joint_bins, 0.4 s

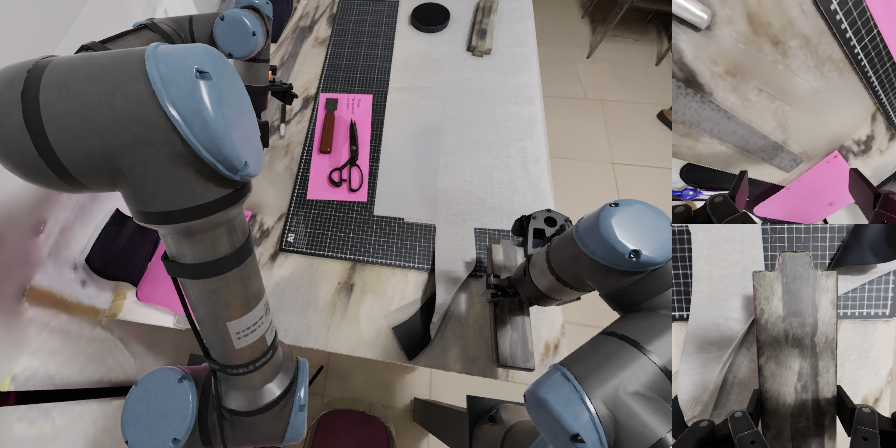R joints -51 -54 -148 -69 90 39, 249 -250 94, -1 0 -100, 0 -100 0, 65. L joints -78 -124 -82 -96 105 57, 536 325 66, -56 14 -81, -65 -68 34, 87. Camera 77 6 742, 40 11 -91, 14 -99 -6

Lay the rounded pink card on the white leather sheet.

128 128 128 128 128 128 73 141 119 133 93 146 197 254
